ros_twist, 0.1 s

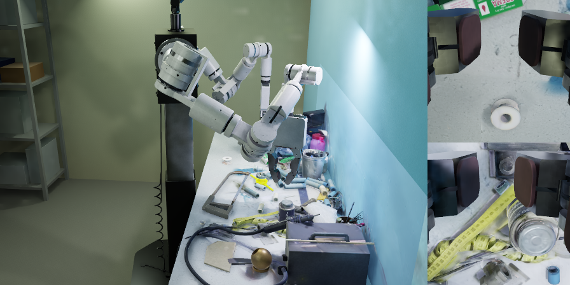R 419 -315 138, 0 -1 -100, 84 -54 1, 36. L 439 206 156, 0 0 -100, -20 -98 0, 38. Base. Camera -7 -1866 884, 8 94 -34, 100 -9 0

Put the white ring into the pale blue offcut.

right_twist: {linear: {x: 0.000, y: 0.000, z: 0.000}, angular: {x: 0.00, y: 0.00, z: 0.00}}
right_gripper: {position: 0.036}
left_twist: {linear: {x: 0.000, y: 0.000, z: 0.000}, angular: {x: 0.00, y: 0.00, z: 0.00}}
left_gripper: {position: 0.038}
cmd_vel: {linear: {x: -0.011, y: 0.002}, angular: {z: -0.04}}
